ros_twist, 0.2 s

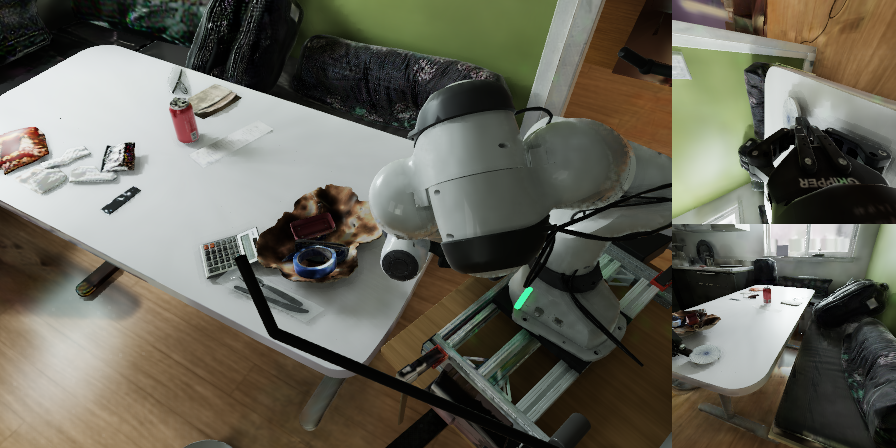R 344 -14 27, 49 -74 -46, -25 38 -89, 8. Camera -198 684 904, 54 -43 -73, -63 -78 0

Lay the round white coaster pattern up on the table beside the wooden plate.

twist: {linear: {x: 0.002, y: -0.003, z: -0.006}, angular: {x: 0.03, y: 0.03, z: 0.00}}
gripper: {position: 0.021}
